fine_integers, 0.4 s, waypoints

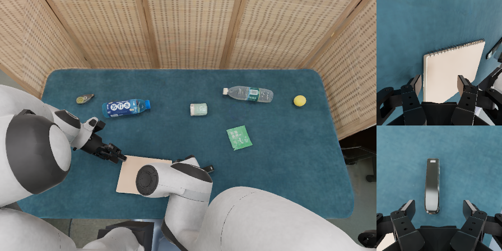R 257 -3 93, 15 -33 -93, -90 -44 2, 72. L 322 301 50, -28 -64 -71, 3 -75 66, 55. Camera 157 8 879, 37 2 -93, 6 -100 0
25665,-343,9323,24618,-15298,4501,7172,32238,30054,4961,23922,-959,-3547,5531

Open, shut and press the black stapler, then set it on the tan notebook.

26717,165,8921,24566,-15453,4738,7181,32431,30756,4826,23848,-820,-3578,5543
